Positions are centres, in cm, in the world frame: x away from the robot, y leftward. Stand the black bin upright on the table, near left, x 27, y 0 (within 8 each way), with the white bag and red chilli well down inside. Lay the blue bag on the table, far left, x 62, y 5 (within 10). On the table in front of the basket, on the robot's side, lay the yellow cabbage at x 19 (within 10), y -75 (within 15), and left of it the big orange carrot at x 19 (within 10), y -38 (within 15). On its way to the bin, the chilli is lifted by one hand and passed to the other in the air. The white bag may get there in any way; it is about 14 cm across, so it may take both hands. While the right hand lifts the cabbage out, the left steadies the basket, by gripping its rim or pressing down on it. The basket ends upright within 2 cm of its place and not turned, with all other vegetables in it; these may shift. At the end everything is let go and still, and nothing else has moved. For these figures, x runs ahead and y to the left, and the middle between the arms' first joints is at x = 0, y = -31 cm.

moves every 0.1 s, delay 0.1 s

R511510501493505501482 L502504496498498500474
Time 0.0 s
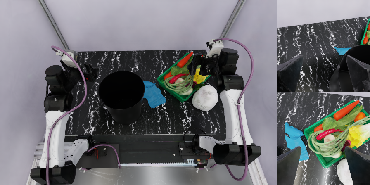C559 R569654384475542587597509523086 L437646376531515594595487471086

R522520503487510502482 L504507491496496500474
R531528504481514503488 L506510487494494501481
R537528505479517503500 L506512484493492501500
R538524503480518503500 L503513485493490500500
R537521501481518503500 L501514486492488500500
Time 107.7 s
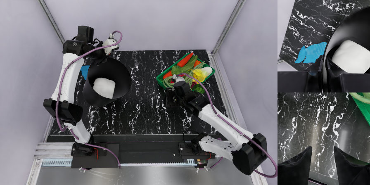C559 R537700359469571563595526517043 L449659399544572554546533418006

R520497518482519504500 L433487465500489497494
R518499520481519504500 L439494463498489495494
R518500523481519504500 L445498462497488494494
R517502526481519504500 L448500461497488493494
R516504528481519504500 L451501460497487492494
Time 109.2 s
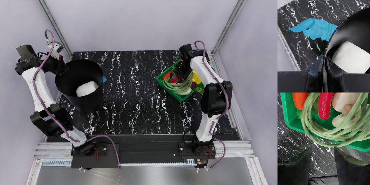C559 R552703397490596527578524442043 L399664390539554574588503452006

R508505503487509502500 L495515466492495495494
R507503500488507502500 L499514467492496496494
R506501499490506501500 L502513467492497496494
R505501498491505501500 L503511467492497496494
R505501497492505501500 L504509468492497496494
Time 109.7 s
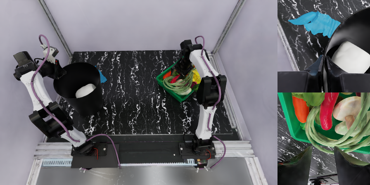C559 R554705404491598519571519433043 L394670389537554576591497458006

R505502496492504501500 L504508468492498496494
R506502497492504500500 L505508468492498496494
R505502498492504500500 L505509468491498496494
R505502496493503500500 L506510468491498496494
R504501493494502500500 L507508468491498497494
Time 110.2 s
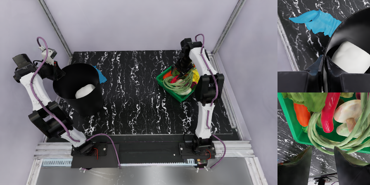C559 R555705407491599515568517429043 L391672388537553577591495460006

R504500491495501500500 L508507468491499497494
R503499492496501500500 L508506468491499498494
R503499493496501500500 L508506468491499498494
R503499493496501500500 L508506468491499498494
R503499494497501500500 L509506470491500498494
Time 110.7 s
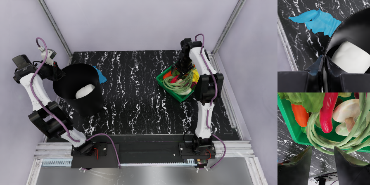C559 R555706406491599513567515428043 L391672388536552577592494461006

R502501496 L512506473491501498494
R501502497 L513509478490501496494
R500502499 L512513482489500495494
L510514485489499494494
L508512487491499494494
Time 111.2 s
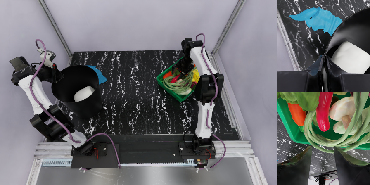C559 R556705404491599510567514427043 L392671383536554576592496460006

L506510490492499495494
L505508493494499496494
L504506495496499497494
L502504498498500498494
L501503499
